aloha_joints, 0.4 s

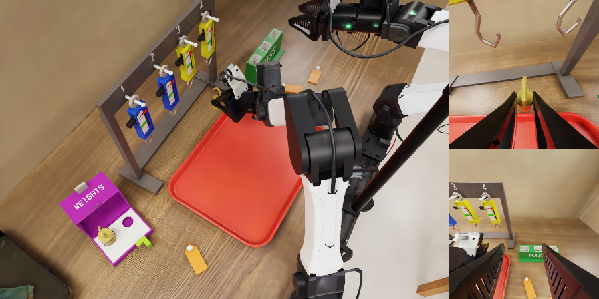R joints -7 43 36 -11 -6 -3, 309 -264 280, 95 0 -30, 1 -100 1, 57. L joints -50 124 72 14 -44 -21, 424 -75 86, 89 1 -45, -5 -99 -12, 24. Camera 110 415 794, 26 -44 -86, -86 -51 0
[-0.877, 2.169, 1.254, 0.245, -0.766, -0.360, 0.26, -0.118, 0.753, 0.623, -0.185, -0.112, -0.049, 0.61]

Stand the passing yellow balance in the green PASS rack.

[-0.756, 1.996, 1.023, 0.399, -0.604, -0.159, 0.22, 0.152, 0.886, 0.613, -0.057, 0.165, 0.050, 0.62]
